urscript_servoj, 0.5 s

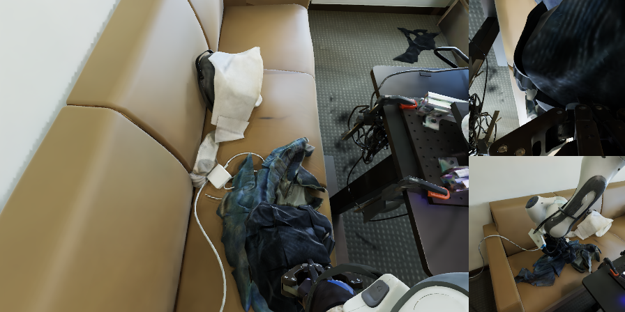R joints 50 38 -8 -111 -18 129 142, 430 299 322, 0 -46 -89, 100 5 -3, 0. Camera 568 312 789, 5 -44 -89, -100 -9 -1
servoj([0.8784, 0.6642, -0.1466, -1.9435, -0.3078, 2.2439, 2.4708])
rq_move(254)

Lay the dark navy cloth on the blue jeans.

servoj([0.8746, 0.8589, -0.1465, -1.8095, -0.3120, 2.2784, 2.4751])
rq_move(255)
